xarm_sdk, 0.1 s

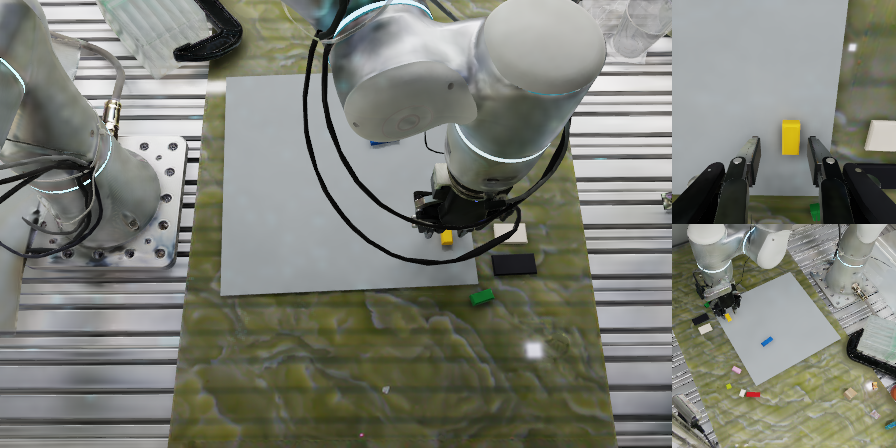R 513 -62 30, -1 0 -100, 100 4 -1, 39. Camera 356 -357 827, 0 36 -93, 100 0 -1
arm.set_servo_cartesian([513.4, -61.8, 29.6, -179.2, 0.1, 92.4])
arm.set_gripper_position(342)

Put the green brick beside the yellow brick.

arm.set_servo_cartesian([517.8, -60.5, 45.5, -179.7, 0.1, 84.4])
arm.set_gripper_position(339)
